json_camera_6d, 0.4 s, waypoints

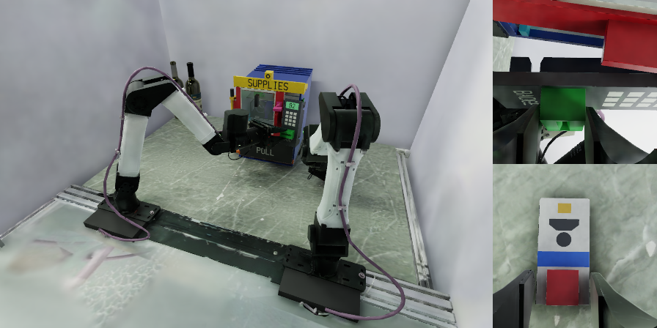R 292 44 970, 60 19 78, 66 43 -61, 33. L 123 -107 931, 76 -27 59, 5 -88 -47, 26. Camera 627, 0 -82 -58
{"right": {"position": [0.292, 0.044, 0.970], "rotation": [0.452, -0.882, -0.132, 0.662, 0.431, -0.613], "gripper": 0.033}, "left": {"position": [0.123, -0.107, 0.931], "rotation": [-0.644, -0.386, 0.660, 0.046, -0.882, -0.470], "gripper": 0.026}}

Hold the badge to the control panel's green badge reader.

{"right": {"position": [0.298, 0.045, 0.978], "rotation": [0.434, -0.888, -0.150, 0.661, 0.427, -0.617], "gripper": 0.000}, "left": {"position": [0.123, -0.107, 0.931], "rotation": [-0.644, -0.385, 0.661, 0.045, -0.881, -0.470], "gripper": 0.000}}
